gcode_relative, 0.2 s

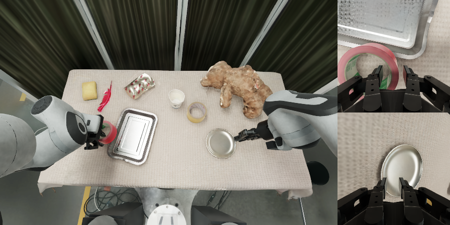R 401 -303 66, -7 53 -85, -10 84 53, 22. L 370 312 54, -5 -19 -98, -100 -2 6, 36. Camera 185 -4 837, 39 2 -92, 5 -100 -1

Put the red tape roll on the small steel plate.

T1 G91 G1 X-3.2 Y-6.8 Z-2.2 A1.3 B0.1 C-0.6 S22.5
T2 G91 G1 X0.1 Y0.0 Z-0.3 A0.0 B0.0 C0.0 S36.1
